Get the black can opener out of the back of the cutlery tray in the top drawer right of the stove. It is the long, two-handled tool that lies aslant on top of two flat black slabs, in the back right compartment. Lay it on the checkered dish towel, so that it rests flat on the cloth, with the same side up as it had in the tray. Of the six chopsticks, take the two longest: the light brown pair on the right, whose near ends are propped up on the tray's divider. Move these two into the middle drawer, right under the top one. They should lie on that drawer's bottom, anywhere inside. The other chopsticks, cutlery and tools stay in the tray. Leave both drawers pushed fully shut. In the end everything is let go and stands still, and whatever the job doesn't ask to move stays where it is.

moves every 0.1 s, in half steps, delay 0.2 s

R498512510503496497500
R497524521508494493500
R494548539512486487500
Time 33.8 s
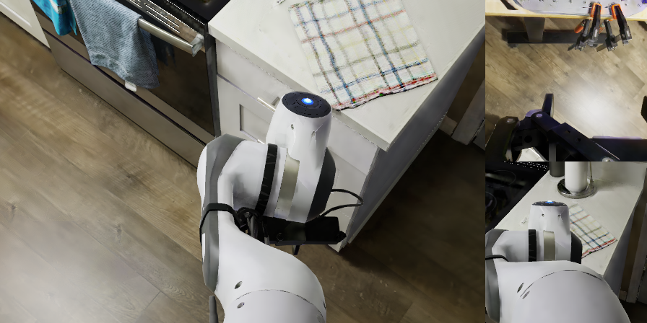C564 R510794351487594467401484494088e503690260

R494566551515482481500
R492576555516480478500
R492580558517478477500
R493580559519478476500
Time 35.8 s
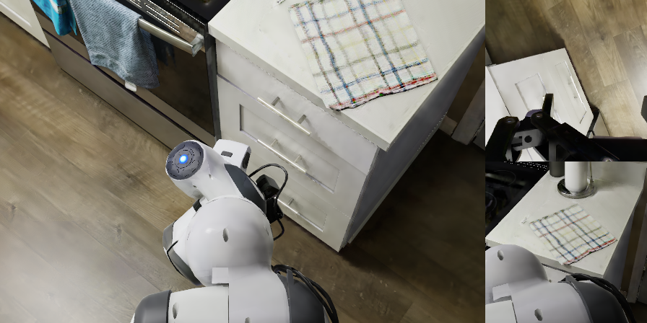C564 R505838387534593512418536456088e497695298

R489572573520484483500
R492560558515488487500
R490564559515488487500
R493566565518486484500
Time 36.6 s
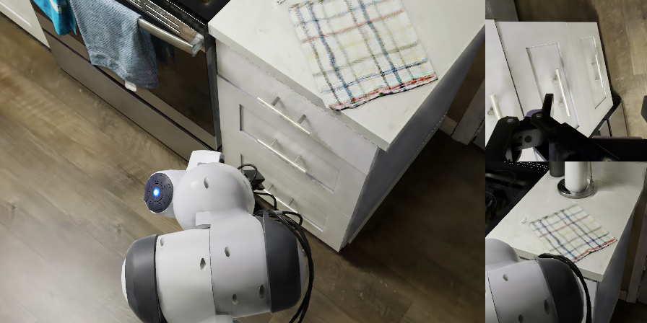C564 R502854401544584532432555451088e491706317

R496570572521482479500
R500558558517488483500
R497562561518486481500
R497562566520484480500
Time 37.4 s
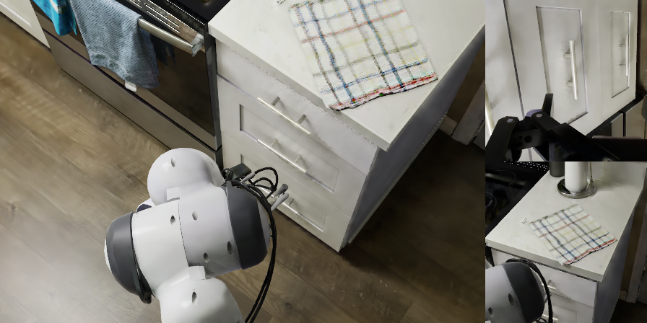C564 R499871416550570551450571450088e481724333

R498544549517488486500
R498540544515488487500
R499534538513490491500
R499528533512492492500
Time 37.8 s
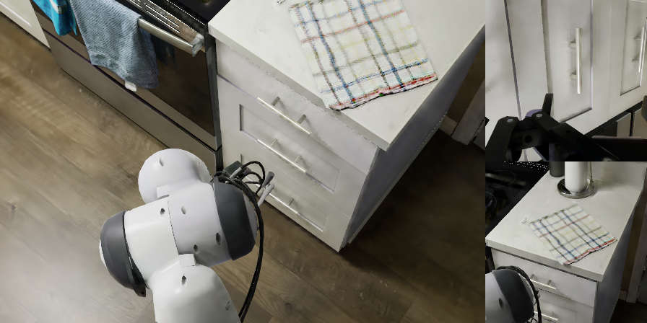C564 R498878422551563558458577452088e478733338

R500516524509496495500
R501512520509496495500
R501512520509496495500
R501512520509494495500
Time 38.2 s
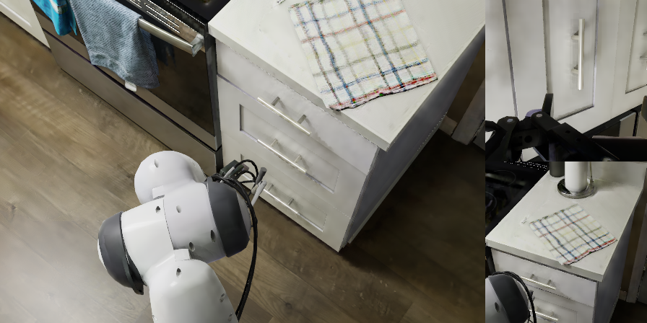C564 R498883426551559563463581454088e476739340

R500516518509494495500
R502516517509496495500
R502512514507496496500
R502506511506498498500
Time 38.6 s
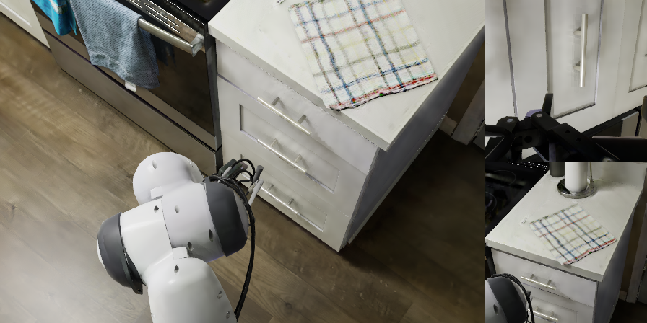C564 R497884428550557565465582455088e475741341

R502502509
R504498507
R504498505
R505498503
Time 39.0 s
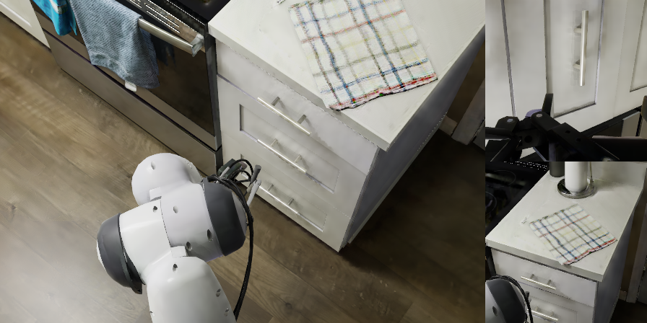C564 R497886429550556566466583455088e474743342

R504500502
hold
hold
hold
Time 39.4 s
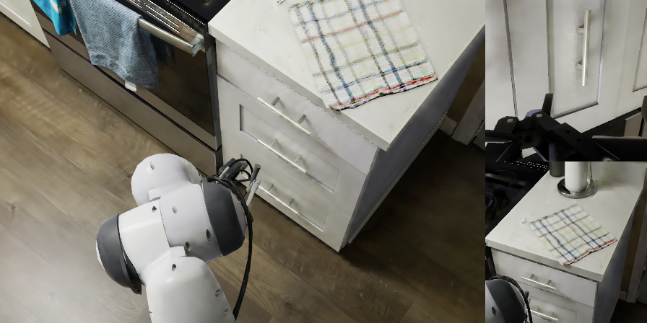C564 R498885429551555567467584456088e474743342

hold
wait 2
R509510511500500500493
R518520521500500500493
R531538539500500500477
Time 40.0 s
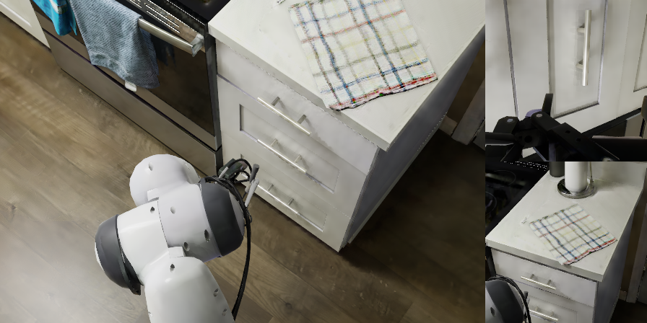C564 R498886429551554567467584457087e474744342

R543554553498500501483
R550568560497502503484
R541560547495502504495
R539564548494500505480
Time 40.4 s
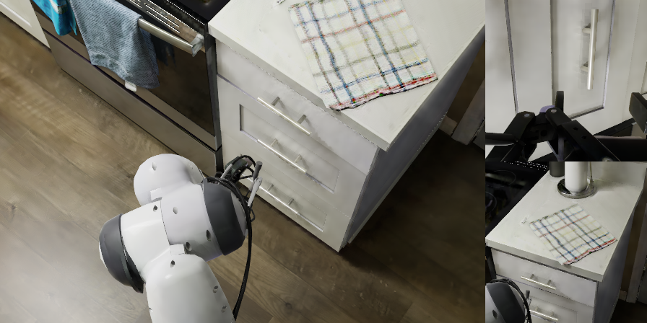C564 R501888434551552568469585458066e475748344

R537566552493498504481
R542570561493498504481
R537564552493498504488
R540566555491498502485
